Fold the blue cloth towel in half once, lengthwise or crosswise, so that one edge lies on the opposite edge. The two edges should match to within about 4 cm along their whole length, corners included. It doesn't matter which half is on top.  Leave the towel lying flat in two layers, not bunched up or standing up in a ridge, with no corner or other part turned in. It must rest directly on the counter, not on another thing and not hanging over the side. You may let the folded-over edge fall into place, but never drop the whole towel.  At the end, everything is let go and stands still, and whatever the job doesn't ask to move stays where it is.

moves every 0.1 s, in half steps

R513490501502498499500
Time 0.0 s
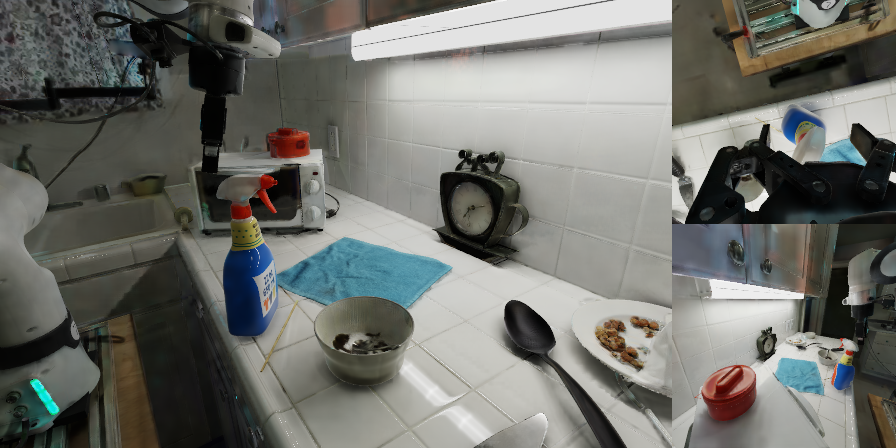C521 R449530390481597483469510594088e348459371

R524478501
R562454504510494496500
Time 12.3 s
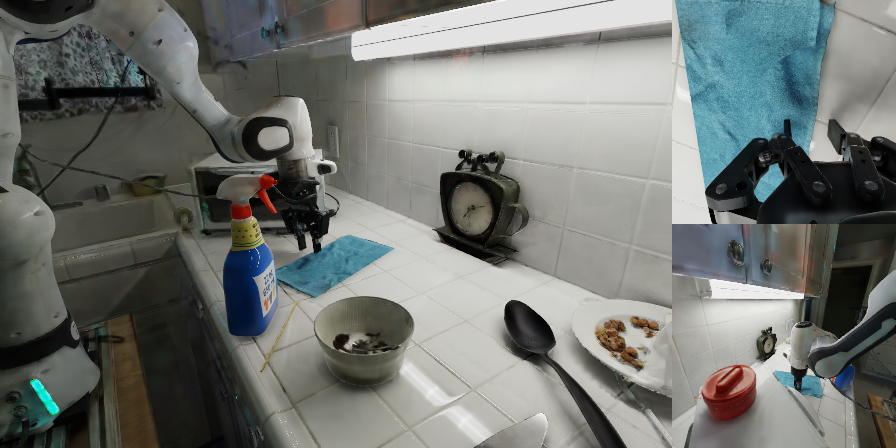C521 R480594456508599493421510560046e393464404

hold
hold
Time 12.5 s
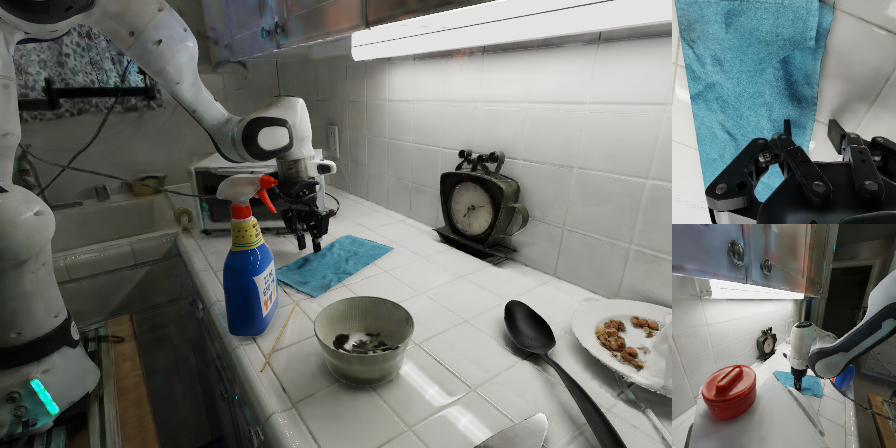C521 R480594456508599493421510561046e393464404

hold
hold
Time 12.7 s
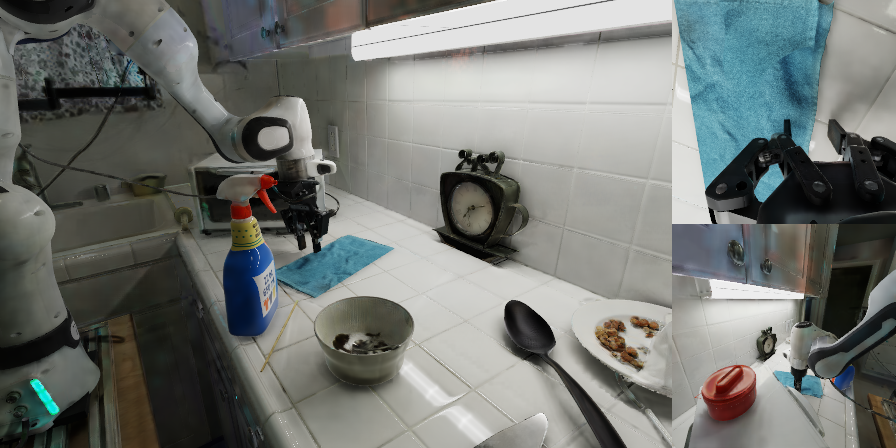C521 R480594456508599493421511561046e393464404

hold
R503484501503500498510
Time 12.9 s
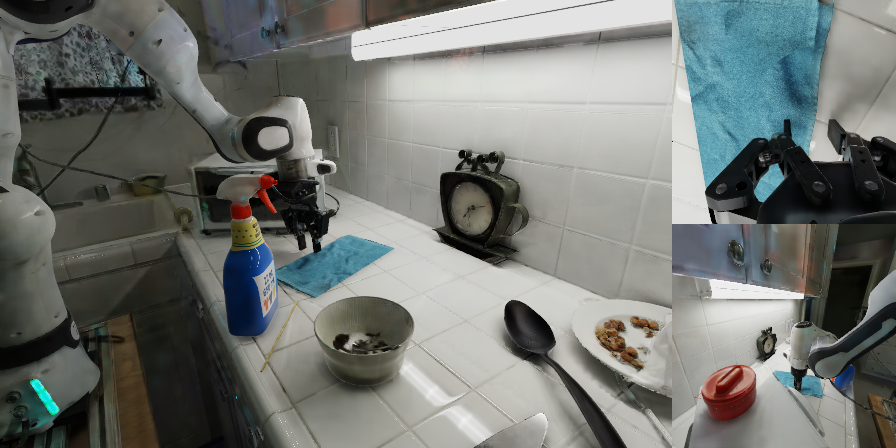C521 R480594456508599493422511561046e393464404

R503468501507500496510
R500436500512500493530
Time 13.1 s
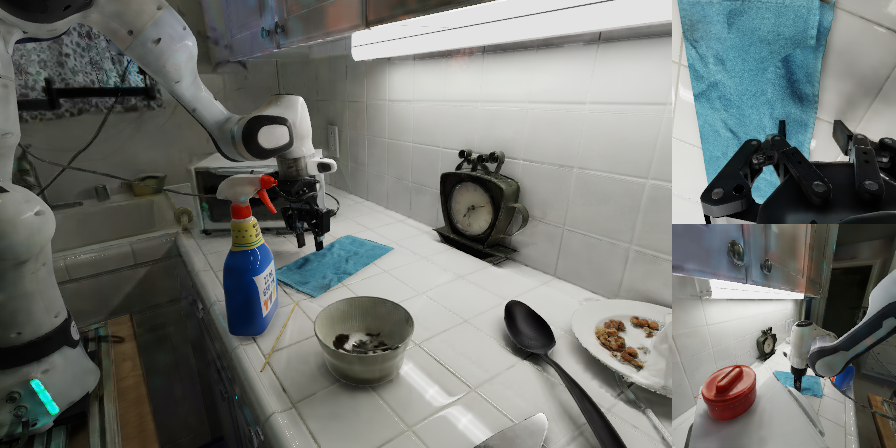C521 R481592457509599494422511561056e392463403

R496410498516498488522
R487394491521498484531
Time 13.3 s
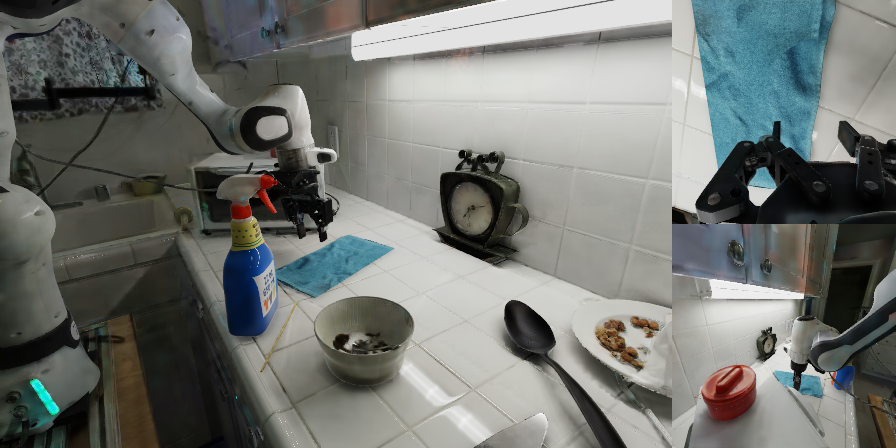C521 R482586457513599497422512561071e390461399

R476392484524496485522
R469414482523496488512
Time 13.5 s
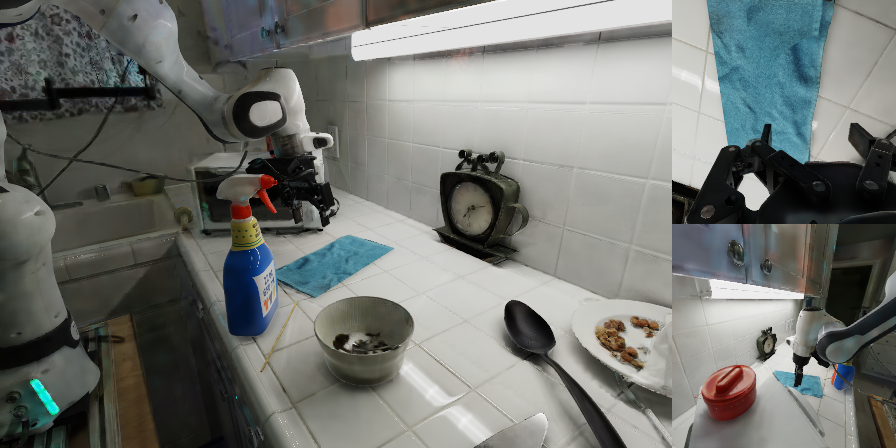C521 R482578457516599501422512561086e387459393

R470438483520496490500
R475468487513498494500
